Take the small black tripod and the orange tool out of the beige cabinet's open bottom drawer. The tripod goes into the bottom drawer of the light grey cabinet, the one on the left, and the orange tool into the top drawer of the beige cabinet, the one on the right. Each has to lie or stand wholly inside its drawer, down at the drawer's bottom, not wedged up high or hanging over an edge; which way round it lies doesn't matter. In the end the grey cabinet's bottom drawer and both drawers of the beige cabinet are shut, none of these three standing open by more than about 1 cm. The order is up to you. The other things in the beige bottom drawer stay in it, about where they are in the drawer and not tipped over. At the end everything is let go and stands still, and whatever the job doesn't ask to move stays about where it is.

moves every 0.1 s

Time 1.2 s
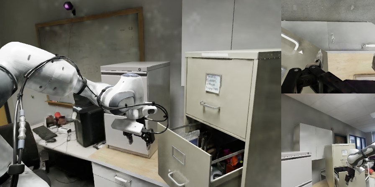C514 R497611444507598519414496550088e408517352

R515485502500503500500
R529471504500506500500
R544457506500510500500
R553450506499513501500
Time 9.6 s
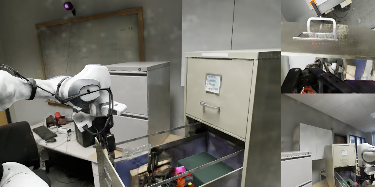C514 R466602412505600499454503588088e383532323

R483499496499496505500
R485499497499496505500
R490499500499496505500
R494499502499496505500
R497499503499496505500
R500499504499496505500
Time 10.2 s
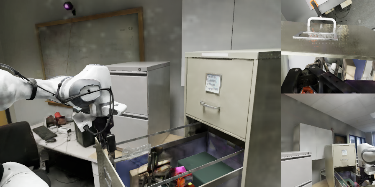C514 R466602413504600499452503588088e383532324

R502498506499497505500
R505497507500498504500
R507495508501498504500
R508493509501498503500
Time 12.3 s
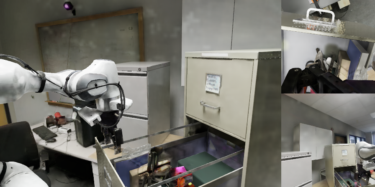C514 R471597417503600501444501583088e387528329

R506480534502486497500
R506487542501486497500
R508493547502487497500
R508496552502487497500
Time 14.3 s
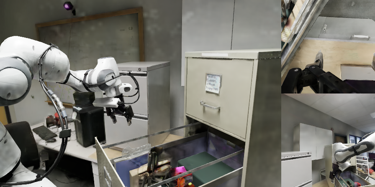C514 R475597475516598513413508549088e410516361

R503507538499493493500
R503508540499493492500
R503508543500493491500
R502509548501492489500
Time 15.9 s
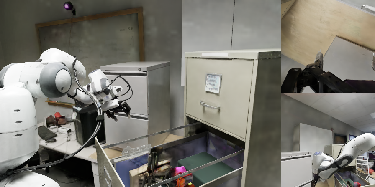C514 R472608521541588522410536524088e420521393

R490506540504495488500
R487507542504495487500
R487506544505494485500
R486505545505493483500
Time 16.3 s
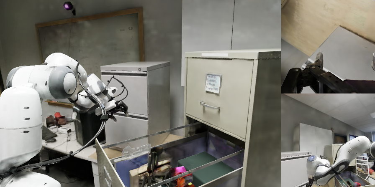C514 R469610531551582527414547520088e420525400

R481507548506492481500
R479507549507492480500
R482505542506493483500
R481504541507492482500
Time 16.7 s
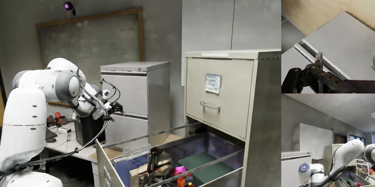C514 R464613543561571534422560515088e419529409

R480502542508491479500
R478500542509490476500
R474501541509490475500
R473500537509490475500
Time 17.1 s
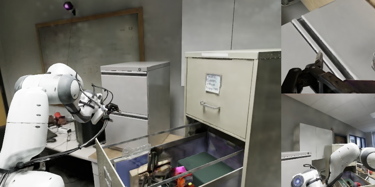C514 R458615554571555545435575512088e416534416

R472498534509490474500
R472495531510489474500
R472493528510488474500
R472492525510487475500
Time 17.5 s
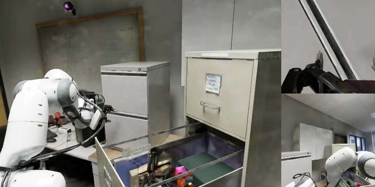C514 R451615562576533556454588511088e410539421

R472491522510487475500
R472490520510486476500
R471490518510485476500
R470490515509484476500
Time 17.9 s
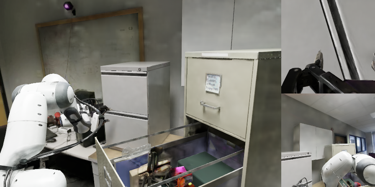C514 R445614568573511567474596513088e406542425

R469490512509484476500
R469489508508483477500
R470490505508484480500
R474491502506486484500
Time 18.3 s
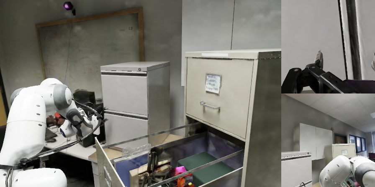C514 R439612572564492577494599516088e403545427

R477491501505488487500
R478491500505488488500
R478491500505488489500
R479493499504489490500
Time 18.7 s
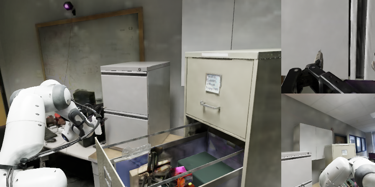C514 R436610573556483581504598518088e402546428

R479494498504489490500
R478494498504489490500
R480495497503490493500
R482497497503492495500
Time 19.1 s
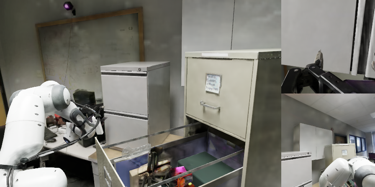C514 R434609573550477584511597520088e401547428

R484497497502494497500
R485498497502495498500
R486498497502495499500
R486498497502495499500
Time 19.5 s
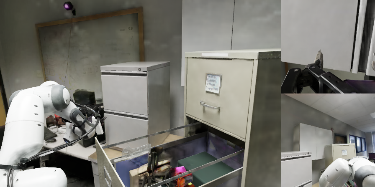C514 R432609573548476584512597521088e400547428

R489499497501495499500
R493499497501497500500
R497498497
R500498498
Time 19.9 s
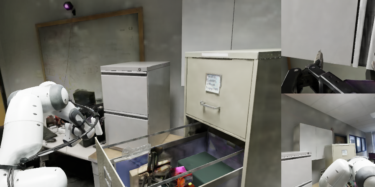C514 R430609573545474585512597523088e399546428

R500497499
R501497499
R501498499
hold
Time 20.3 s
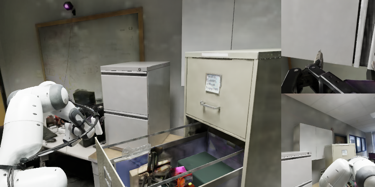C514 R430608573545474585512597523088e399546427

hold
hold
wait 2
R506501514499499500500
R513501528
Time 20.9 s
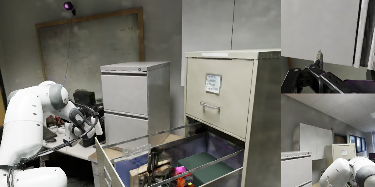C514 R430608573545474586512597523088e400546427

R513501529
R515503534
R514507537
R511509537
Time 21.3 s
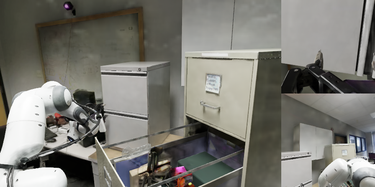C514 R435606579545475586511597523088e402549430

R510509535
R507509531
R505508527
R504507524
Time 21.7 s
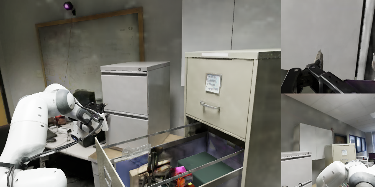C514 R438607584545474586510597523088e403553433

R503506521e497521512
R504505520e497520511
R503505519
R502504519
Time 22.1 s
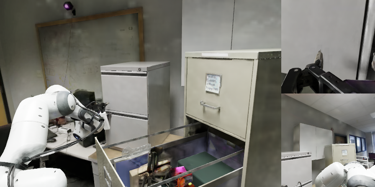C514 R439606588544474586511597523088e403556434

R501504518
R501503517
R502502515
R502501513
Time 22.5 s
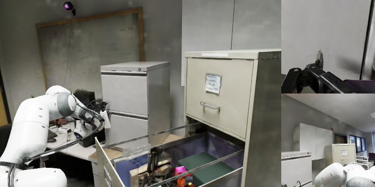C514 R439605590543474586511597523088e403557435

R501499511
R500495508
R500490506
R500490506
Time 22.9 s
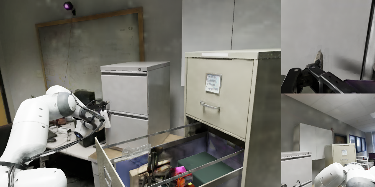C514 R440605590543475587511597523088e403557435

R500490506
R499490506
R499490506
R499490506
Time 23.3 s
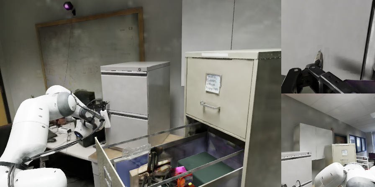C514 R440605591543476587511597522088e403557435

R500490505
R499490505
R499490504
R499490504
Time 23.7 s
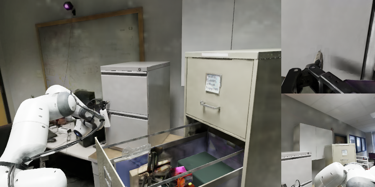C514 R440605591545477587511597520088e403557435

R499490504503499499500
R499490503503499498500
R499490503503499498500
R499490503503499498500
R499490503503499498500
R499490503503499498500
R499490503503499498500
R498488501503499498500
R496485498503499498500
R495485495503499498500
R493485491503499498500
R491485487503499498500
R489485482503499498500
R486485477503499498500
R484485472503499499500
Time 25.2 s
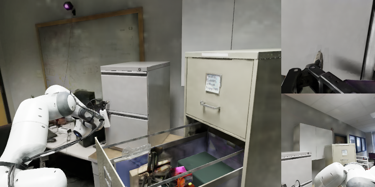C514 R439605590545476586512597521088e403556435

R481485467
R479485462
R476485456
R474485451
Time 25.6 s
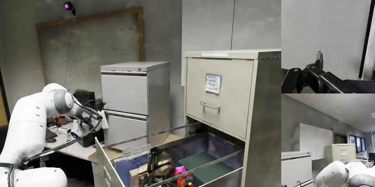C514 R437605585545476586512597521088e401552432

R471485444
R468485438
R472485446
R471485443
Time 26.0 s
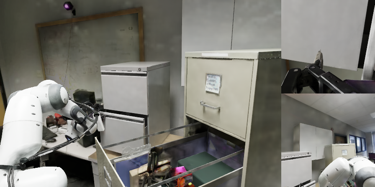C514 R431605575545476586513597521088e399546427

R470485440
R470485440
R468485436
R467485434
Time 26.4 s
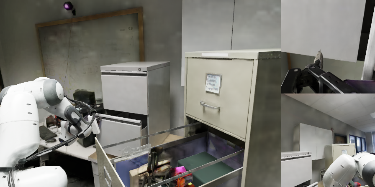C514 R426605565545476586513597521088e397540421

R468485436
R468485434
R467485432
R469485435
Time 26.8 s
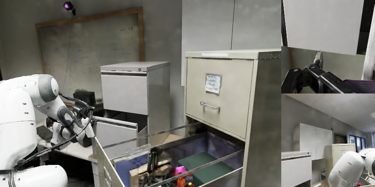C514 R420605553545476586512597521088e396534414

R468485433
R467485432
R473485443
R474485446
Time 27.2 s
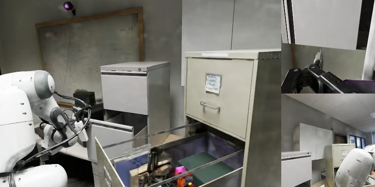C514 R414605542545476586511597521088e395530408

R475485448
R476485450
R477485451
R479491455
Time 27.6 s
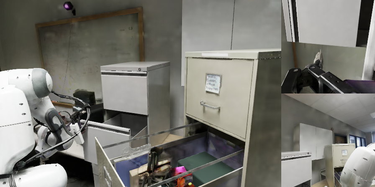C514 R411605535545476586511597521088e396527404

R481496460
R484497466
R487501471
R489505475
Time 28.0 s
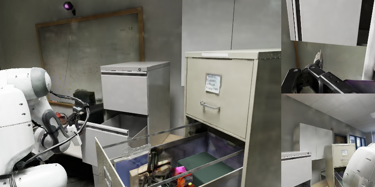C514 R409605531545475586512597523088e395527402

R490507477
R491510478
R491513479
R492516480
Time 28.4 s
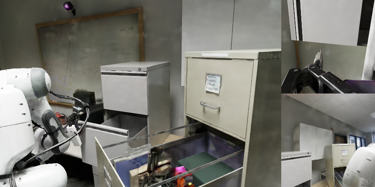C514 R408605531545474585512597523088e395527403

R492518480
R492518480
R492518481
R492518481
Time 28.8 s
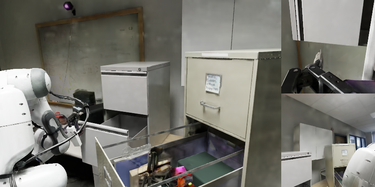C514 R408605531545472585513596525088e394527403

R492518481
R492518481
R492518481
R494518482
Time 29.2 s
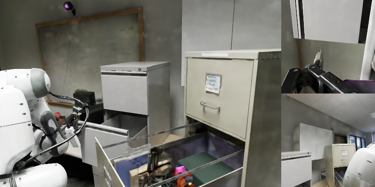C514 R405606529543472586512596525088e394527403

R500516486
R507511492
R508505497
R507501500
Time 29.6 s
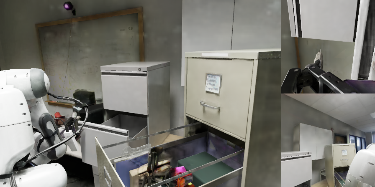C514 R405609526543474586512597523088e393527403

R505499502
R504498502
R502499502
R501499502
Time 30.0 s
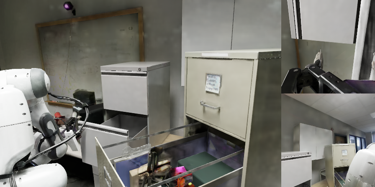C514 R406609526544474586512596523088e394527403

hold
R499501502
R499502502
R499502502
R499501502
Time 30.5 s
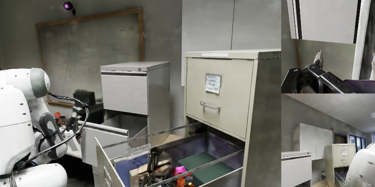C514 R406609526544474586512597523088e394527403

hold
hold
hold
hold
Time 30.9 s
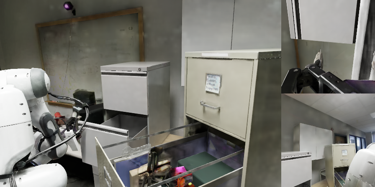C514 R406609526544475586511597523088e394527402

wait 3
R497502494
R494504489
R489507479
R485509469
R498510470500506504500
R512509474501512509500
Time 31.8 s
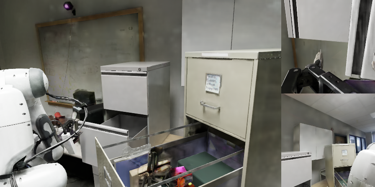C514 R404613521546478586510597520088e393527402

R525508480502516513500
R532508485502519516500
R534510487501520517500
R534512489500520519500
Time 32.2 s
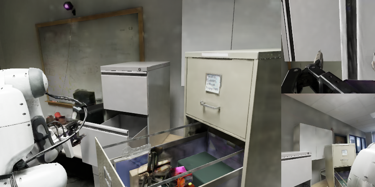C514 R414616516564485575499598519088e393526401

R535512489500520519500
R536511488500520520500
R536510487500520520500
R536509485499520520500
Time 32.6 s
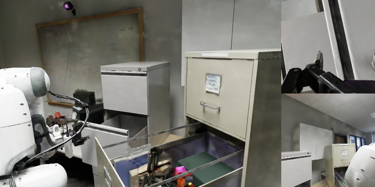C514 R425619513579500561484597520088e395526401

R536507483499520520500
R536506482498520520500
R537503480497519519500
R538502479496519519500
